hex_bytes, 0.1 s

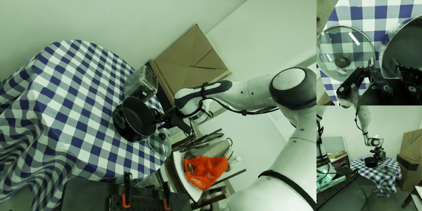R 528 511 659, -1 100 -2, -100 -1 -5, 44. Camera 621, 48 45 75, 68 -73 0

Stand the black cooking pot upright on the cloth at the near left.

8027FE80A8008008007F8
